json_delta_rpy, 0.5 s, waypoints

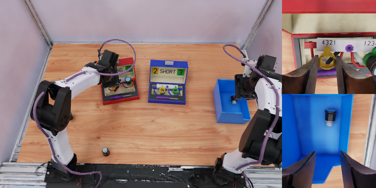R 316 -423 127, 46 -7 -89, -3 -100 6, 44. L 412 160 73, 55 1 -83, 18 -98 11, 29. Camera -184 -10 942, 53 3 -85, 3 -100 -2

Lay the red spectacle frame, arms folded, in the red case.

{"right": {"position": {"x": 21.3, "y": -9.6, "z": -45.4}, "rotation": {"roll": -2.2, "pitch": -0.1, "yaw": 0.1}, "grip": 0.49}, "left": {"position": {"x": -4.4, "y": 8.7, "z": -6.5}, "rotation": {"roll": 1.4, "pitch": 0.5, "yaw": 1.4}, "grip": 0.20}}
